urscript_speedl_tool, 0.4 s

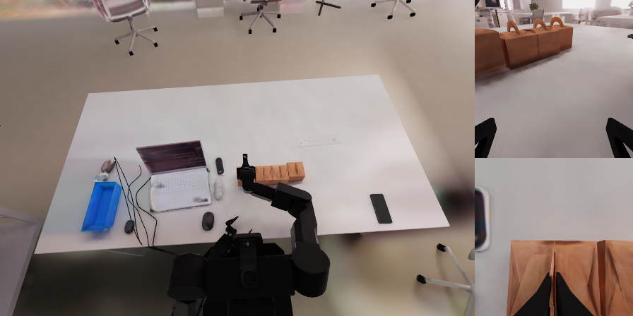R 23 1182 521, -3 84 55, 100 0 6, 4. L 11 1253 230, 68 10 72, 73 0 -69, 99. Camera 1311, -2 89 45, 100 2 0

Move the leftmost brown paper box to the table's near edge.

speedl(in_tool([-0.097, -0.014, -0.103, 0.15, 0.00, -0.18]), a=5) # right
rq_move(255) # right
speedl(in_tool([0.000, 0.000, 0.000, 0.00, 0.00, 0.00]), a=5) # left
rq_move(3) # left
